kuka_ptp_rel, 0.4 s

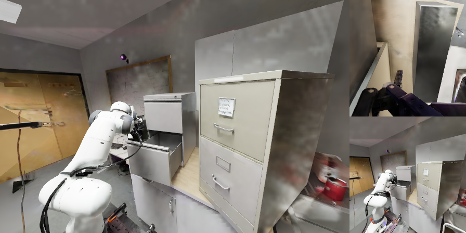R joints 20 41 24 -74 -23 118 38, 624 453 253, 16 4 -99, -17 99 1, 88. Camera -86 -498 730, 81 54 -23, 54 -84 -5

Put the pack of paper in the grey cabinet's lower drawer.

PTP_REL {A1 0.13, A2 -0.22, A3 -0.18, A4 -0.32, A5 0.30, A6 0.27, A7 0.05}
